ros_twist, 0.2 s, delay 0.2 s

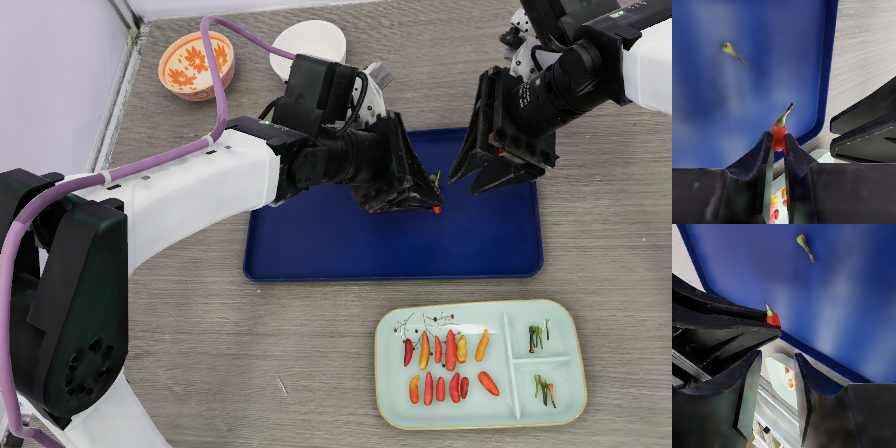R 371 11 96, 6 65 -76, -3 -76 -65, 27. L 363 57 66, 34 -61 -72, 1 -76 65, 9. Camera 0 0 704, 44 22 -87, 10 -97 -20

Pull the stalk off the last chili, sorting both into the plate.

right_twist: {linear: {x: 0.000, y: 0.000, z: 0.004}, angular: {x: 0.00, y: 0.00, z: 0.00}}
right_gripper: {position: 0.028}
left_twist: {linear: {x: 0.000, y: -0.001, z: 0.002}, angular: {x: 0.00, y: 0.00, z: 0.00}}
left_gripper: {position: 0.007}
